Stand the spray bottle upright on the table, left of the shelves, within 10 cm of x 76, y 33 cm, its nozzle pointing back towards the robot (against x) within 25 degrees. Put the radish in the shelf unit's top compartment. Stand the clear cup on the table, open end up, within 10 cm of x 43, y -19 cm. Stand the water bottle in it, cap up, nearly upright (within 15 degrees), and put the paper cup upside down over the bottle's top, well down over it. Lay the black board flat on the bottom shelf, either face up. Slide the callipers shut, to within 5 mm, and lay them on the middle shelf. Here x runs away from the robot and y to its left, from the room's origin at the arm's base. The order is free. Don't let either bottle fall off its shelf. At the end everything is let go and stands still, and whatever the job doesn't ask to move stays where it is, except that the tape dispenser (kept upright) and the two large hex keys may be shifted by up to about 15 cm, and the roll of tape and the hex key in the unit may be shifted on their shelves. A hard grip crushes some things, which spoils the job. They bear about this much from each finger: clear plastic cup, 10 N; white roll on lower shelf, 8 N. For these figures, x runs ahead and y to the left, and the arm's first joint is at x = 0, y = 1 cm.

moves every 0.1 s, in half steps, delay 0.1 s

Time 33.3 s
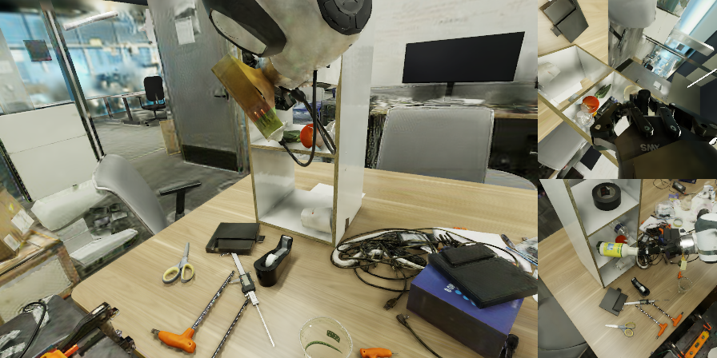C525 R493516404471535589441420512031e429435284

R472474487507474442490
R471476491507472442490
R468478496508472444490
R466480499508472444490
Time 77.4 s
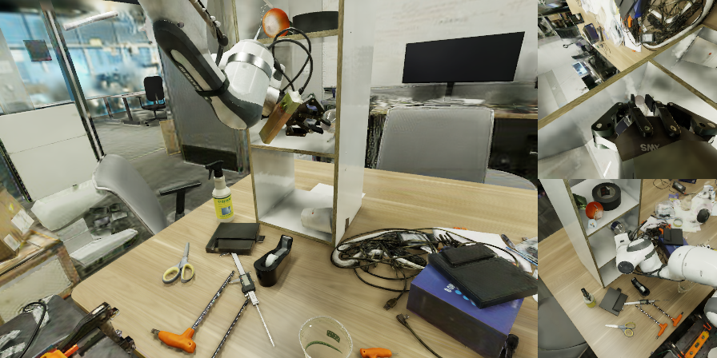C525 R537548436584549524446577534025e444460325

R459500441
R448492425
R443486414
R446484415
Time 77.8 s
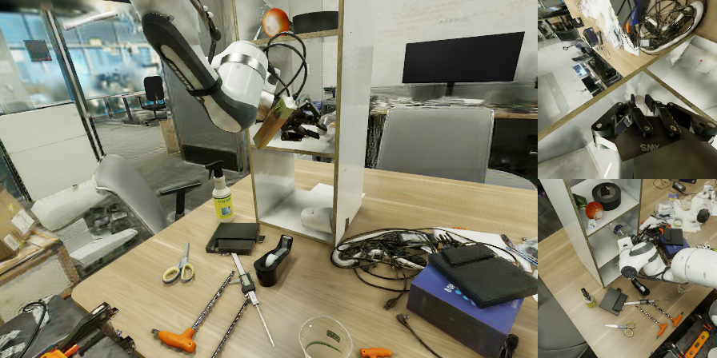C525 R533550429584550523445576534025e442457322

R444484409
R441486406
R445486413
R443486412
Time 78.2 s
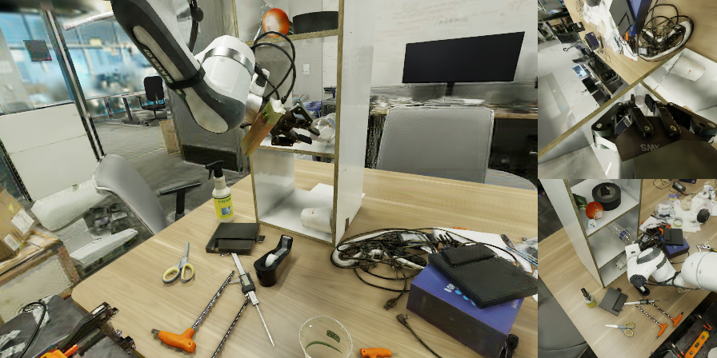C525 R526550418583550523445576534025e438449315

R443484412
R449482419
R444474418492498492490
R442466418482498486490
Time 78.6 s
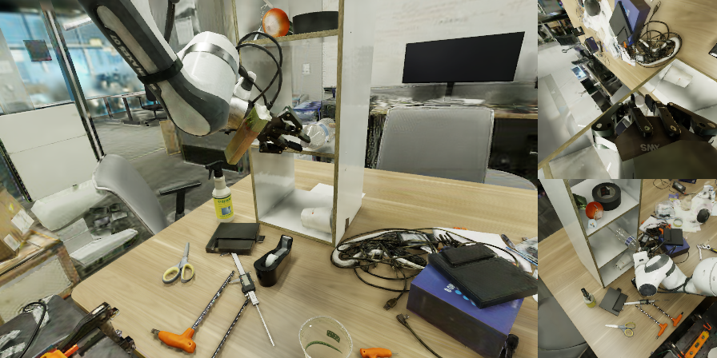C525 R518551407583551523444575534025e433443308

R440460423475498486490
R437456420468498488490
R436452418465500493490
R441450419464502495490
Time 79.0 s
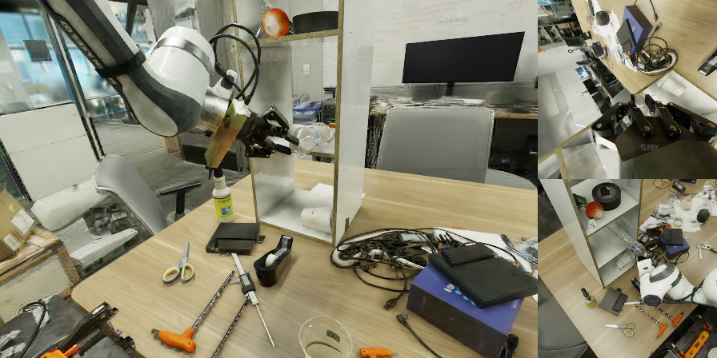C525 R510548397584550518446580527025e428439300

R449450410461502500490
R455454404460502505490
R464460412462502506490
R475466407461502509490
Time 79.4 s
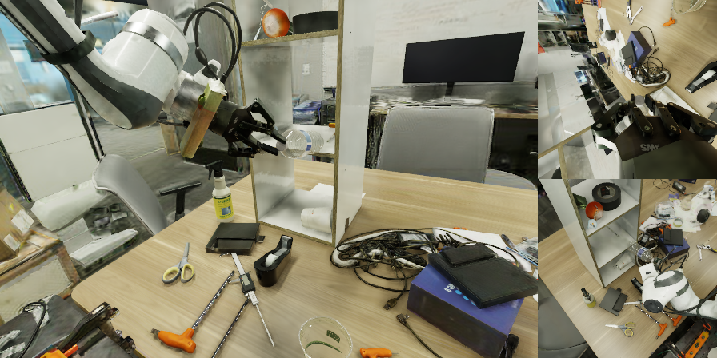C525 R503544385583555507445582515025e423435291

R480474402459504511490
R487478412464502512490
R494486410464502514490
R504492408464502518490
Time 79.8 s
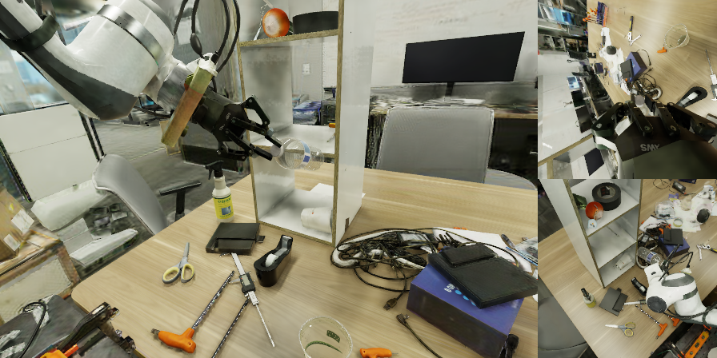C525 R500542372579560495440580503025e420434283

R510494416465502518490
R518498414466502520490
R524502413465502522490
R523502423468502519490
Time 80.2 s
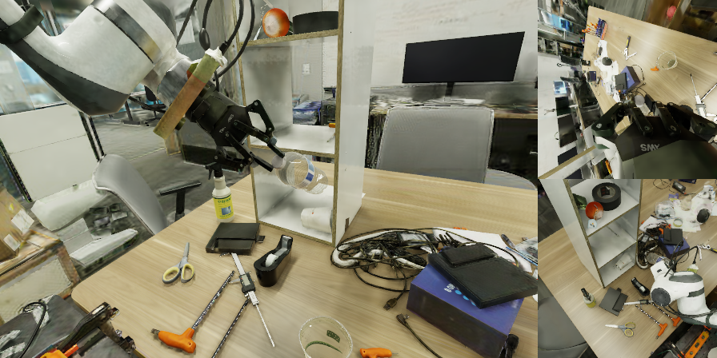C525 R501544360573566482432573493025e419433279

R527508424466502522490
R530512421466502526490
R526510437469502523490
R535516437468502525490
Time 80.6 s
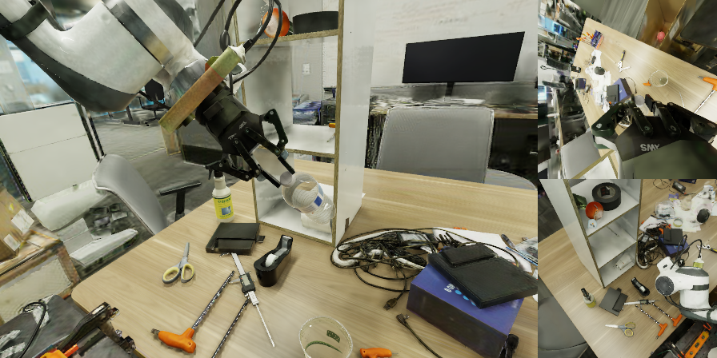C525 R504547347564571470424563485025e420433278

R539522438464502528490
R534516458469500523490
R541520460468500525490
R543524461464500528490
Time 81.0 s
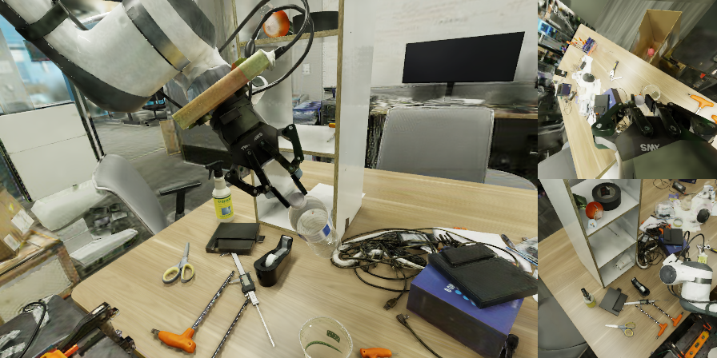C525 R507551337554573459416551479025e422433280

R538518473471500524490
R539520475470502527490
R538518479470502527490
R535516482472500526490
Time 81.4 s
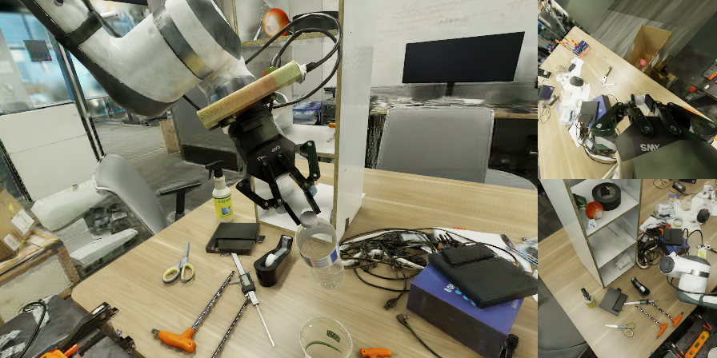C525 R511555330545573448410537475025e426435286

R534516489472500526490
R531516492474500526490
R528514495475500523490
R525512499477500523490
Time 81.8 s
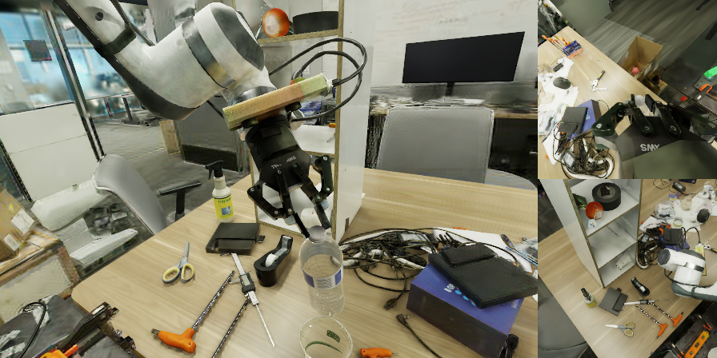C525 R513558326535571439407523472025e431437293

R523510500477500523490
R521510502476500525490
R521510502476500525490
R520510505479500522490
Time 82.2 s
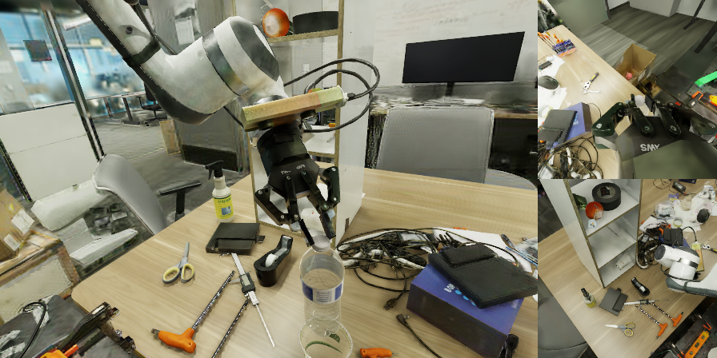C525 R514561324527567431405509471025e435441300

R519506509486500516490
R515502510491500513490
R513498511494500508490
R511494509496500507490
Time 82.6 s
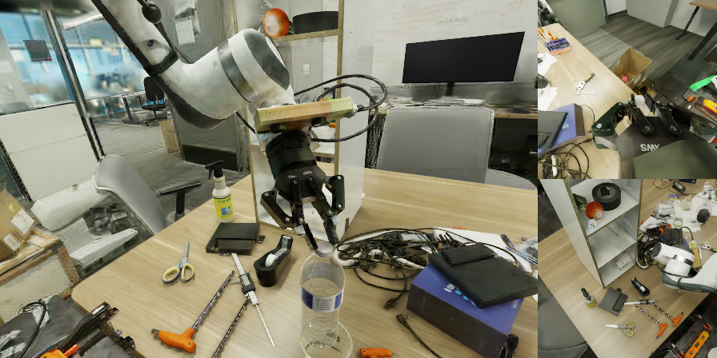C525 R515562324524564427404503471025e437443304

R511492509498498507490
R508494508
R506498507
R501502504
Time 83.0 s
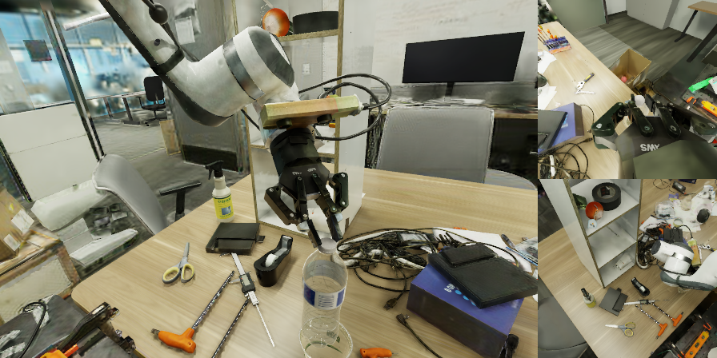C525 R516561325523564427404500471025e438444305

R499502502
hold
hold
hold
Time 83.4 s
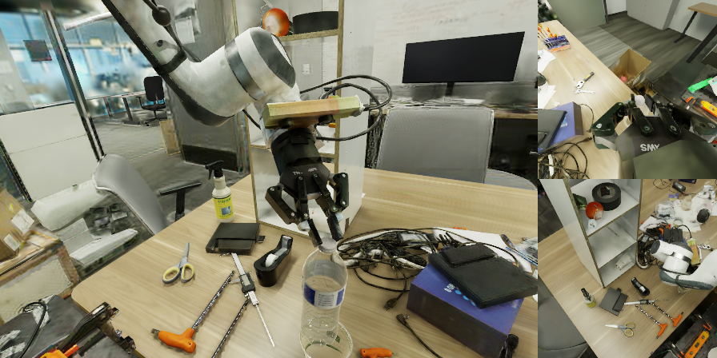C525 R516562325522564426404499470025e439444305

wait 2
R499510498500502494490
R501522498502502491490
R501542498502500491490
R502558499502500491490
R502572501502500491490
